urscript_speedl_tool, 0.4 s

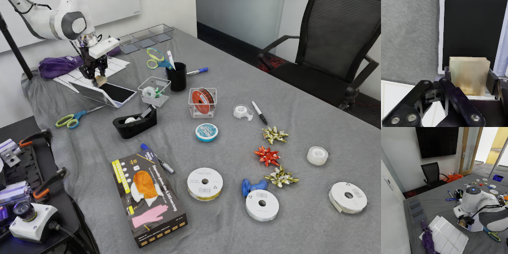R -437 569 960, -1 100 -1, -47 -1 -88, 50. Camera 615, -4 67 74, 100 6 0

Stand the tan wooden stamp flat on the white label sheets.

speedl(in_tool([-0.128, -0.027, 0.001, 0.02, -0.01, 0.01]), a=5)
rq_move(225)
